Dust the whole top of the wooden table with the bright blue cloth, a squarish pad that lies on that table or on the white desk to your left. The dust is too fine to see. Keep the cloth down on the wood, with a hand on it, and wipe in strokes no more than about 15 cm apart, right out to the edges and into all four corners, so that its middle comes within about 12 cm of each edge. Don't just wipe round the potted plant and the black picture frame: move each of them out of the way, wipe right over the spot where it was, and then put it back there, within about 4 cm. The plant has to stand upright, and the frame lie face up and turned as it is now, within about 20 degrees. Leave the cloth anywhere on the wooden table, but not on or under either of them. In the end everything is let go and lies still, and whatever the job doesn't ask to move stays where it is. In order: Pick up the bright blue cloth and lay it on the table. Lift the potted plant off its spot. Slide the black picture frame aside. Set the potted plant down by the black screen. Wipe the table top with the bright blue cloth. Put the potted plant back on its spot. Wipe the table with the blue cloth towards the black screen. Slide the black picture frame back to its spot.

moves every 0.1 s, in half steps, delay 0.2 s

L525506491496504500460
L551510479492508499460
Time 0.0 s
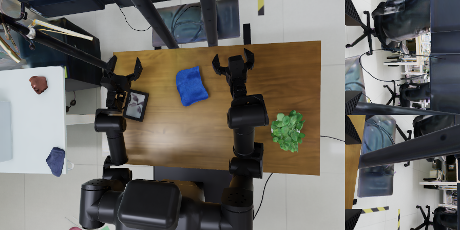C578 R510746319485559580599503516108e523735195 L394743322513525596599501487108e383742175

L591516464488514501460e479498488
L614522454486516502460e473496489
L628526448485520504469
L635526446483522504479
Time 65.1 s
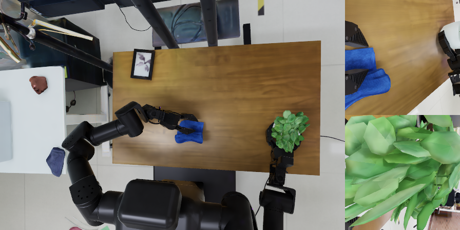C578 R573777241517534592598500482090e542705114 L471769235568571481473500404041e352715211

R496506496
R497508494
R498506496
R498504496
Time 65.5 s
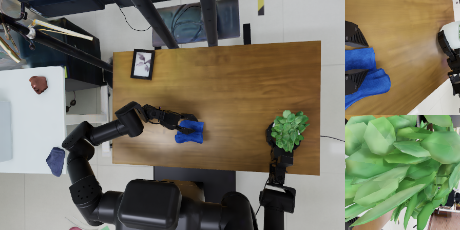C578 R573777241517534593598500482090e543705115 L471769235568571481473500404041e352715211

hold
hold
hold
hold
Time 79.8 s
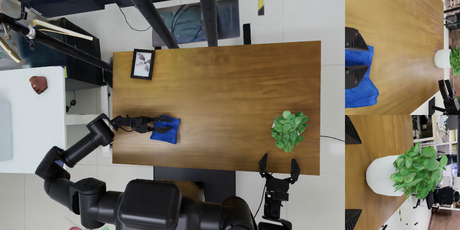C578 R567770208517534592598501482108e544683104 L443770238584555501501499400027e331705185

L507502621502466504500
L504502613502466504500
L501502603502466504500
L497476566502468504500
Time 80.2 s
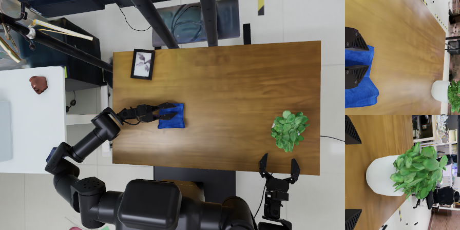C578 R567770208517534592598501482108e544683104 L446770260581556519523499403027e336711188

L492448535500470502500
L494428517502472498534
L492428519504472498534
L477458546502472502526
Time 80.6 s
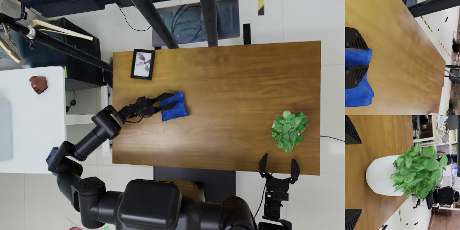C578 R567770208517534592598501482108e544683104 L445763269574557537545499411034e337713189

L464484574500470502509
L448502605500464502500
L439508620500462502500
L433510629500460502500
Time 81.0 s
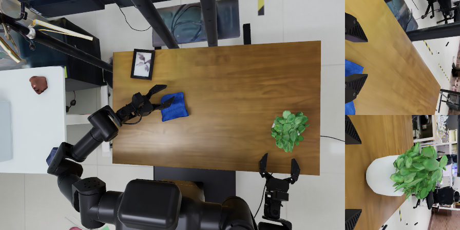C578 R567770208517534592598501482108e544683104 L439760282563558551563499423060e339714189

L433510631500458502500
L433510631500458502500
L431508631498460502500
L429508631498458502500
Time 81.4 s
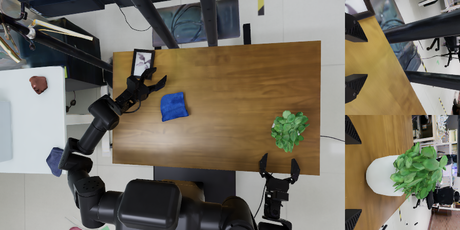C578 R567770208517534592598501482108e544683104 L426764307545560566583500444060e348721196

L429506633498458502500e572518560
L434508624498460502500
L435506620498462500500
L445510597496468500500
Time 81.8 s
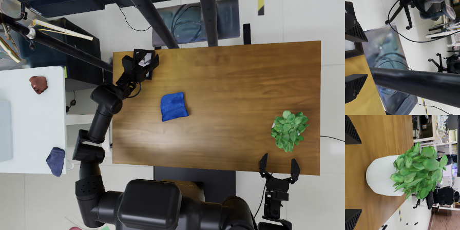C578 R567770208517534592598501482108e544683104 L413767332524562575595501469060e361724207

L453510579496472500500
L473518545500484500500
L488524519502494500500
L496520504
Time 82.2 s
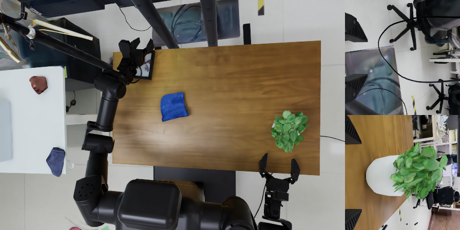C578 R567770208517534592598501482108e544683104 L405771347510564576599500487060e371723216

L500506500
L498496504
L498494504
L498494502
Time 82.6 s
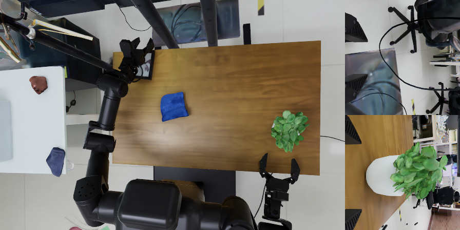C578 R567770208517534592598501482108e544683104 L405774347510564576599500487060e372723217

L498494502
L498496502
L496498502
L496498502
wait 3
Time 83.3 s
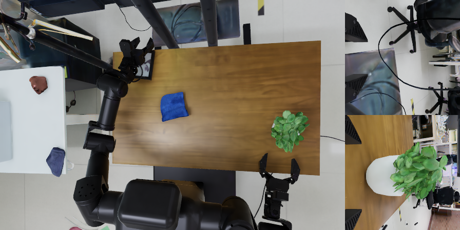C578 R567770208517534592598501482108e544683104 L405773347510564576599500487060e372723217

hold
L497512490
L496526479
L495524451
L496510431498502500500
L496502423498506500500
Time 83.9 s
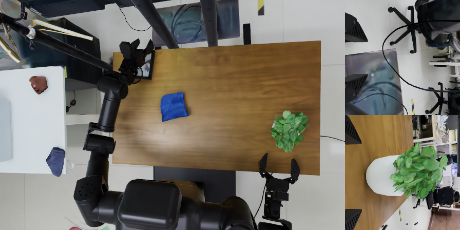C578 R567770208517534592598501482108e544683104 L404776343509564577599500488060e369725213

L497504421500506500500
L497508419500506500500
L497510417498506502500
L493510419498506502500
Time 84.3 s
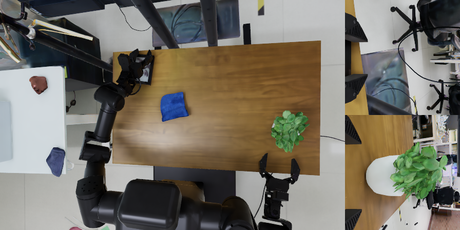C578 R567770208517534592598501482108e544683104 L403775329512563577599500484060e362728201

L493510419498506500500
L491510419498506500500
L493510419e473500431
L491510419498504502500e476496429
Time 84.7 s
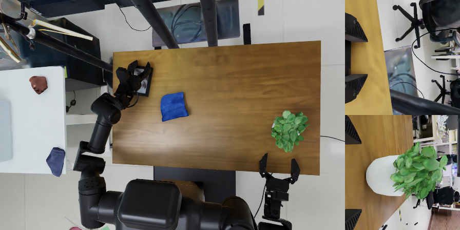C578 R567770208517534592598501482108e544683104 L401775313515563576598500480060e354729188

L491508419498506502500
L487508420
L489508418498504500500
L492508429
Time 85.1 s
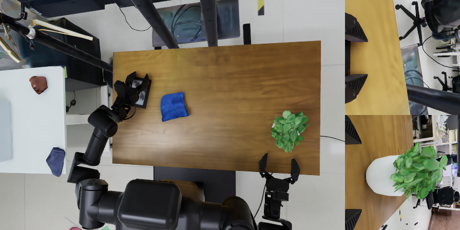C578 R567770208517534592598501482108e544683104 L398775299517563576598501478060e348726175

L492510443496504500500
L499492476
L504476502
L504438517506500501540
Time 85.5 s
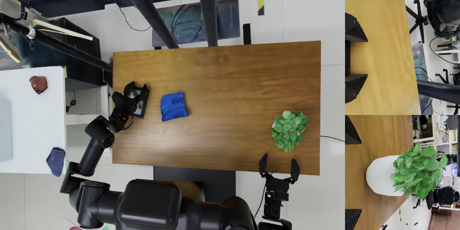C578 R567770208517534592598501482108e544683104 L397776288519564574597500476060e343723167

L504412517510500499540
L502404504512500497540e495494489
L499406494514500498522e494494477
L497430490510500497510
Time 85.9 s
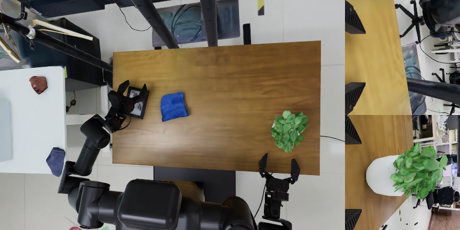C578 R567770208517534592598501482108e544683104 L398761291519560578597500476099e342721167

L499454492506500499500
L498480496
L500496496
L500504496
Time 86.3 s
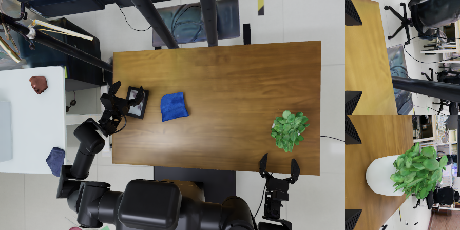C578 R567770208517534592598501482108e544683104 L397750290520555581597500476109e341720164

hold
hold
hold
hold
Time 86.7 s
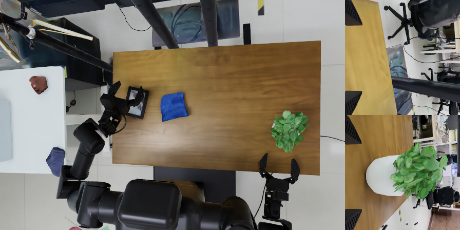C578 R567770208517534592598501482108e544683104 L397750289520556581597500476109e341720164

hold
hold
hold
hold
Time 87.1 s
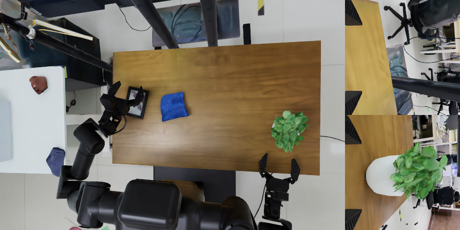C578 R567770208517534592598501482108e544683104 L397750289520556581597500476109e341720164

hold
hold
hold
hold
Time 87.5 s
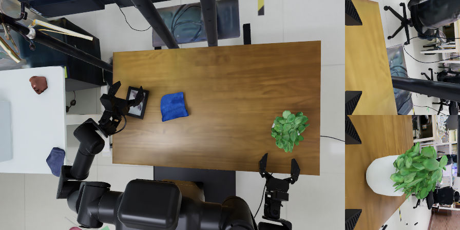C578 R567770208517534592598501482108e544683104 L397750289520556581597500476109e341720164

hold
hold
hold
hold
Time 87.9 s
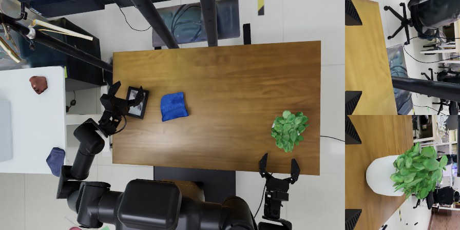C578 R567770208517534592598501482108e544683104 L397750289520556581597500476109e341720164

done
